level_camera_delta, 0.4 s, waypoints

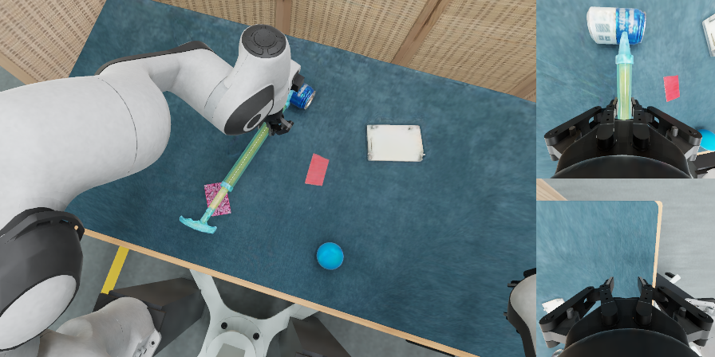R 479 708 -75, 0 100 -2, -30 -2 -95, 48. L -5 793 321, 1 100 -3, 85 -2 -53, 23. Camera 905, 0 97 23, 100 0 0

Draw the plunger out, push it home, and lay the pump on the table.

R493495494501499500501 L506498469503542500477
